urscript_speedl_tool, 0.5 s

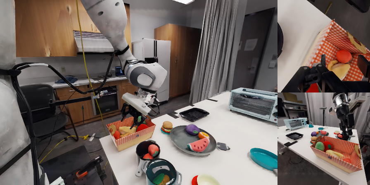R -73 327 537, -51 86 5, -77 -48 42, 56. Camera 486, -1 28 96, 100 3 0

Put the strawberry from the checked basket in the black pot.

speedl(in_tool([-0.004, -0.004, 0.010, -0.01, 0.00, -0.02]), a=5)
rq_move(86)
